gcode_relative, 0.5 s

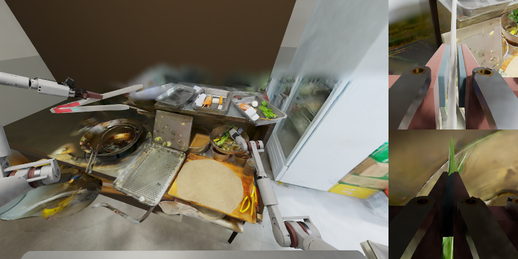R 864 -275 180, 92 -7 -39, -32 -71 -62, 0. L 713 462 513, 60 -62 -50, -72 -69 -1, 7. Base. Head 0 38. Camera 112 -1 782, 78 0 -62, 0 -100 0

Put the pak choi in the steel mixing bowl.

T1 G91 G1 X3.1 Y-3.2 Z-13.8 A-0.2 B-0.1 C0.1 S32.0
T2 G91 G1 X0.0 Y0.0 Z0.0 A0.0 B0.0 C0.0 S0.0
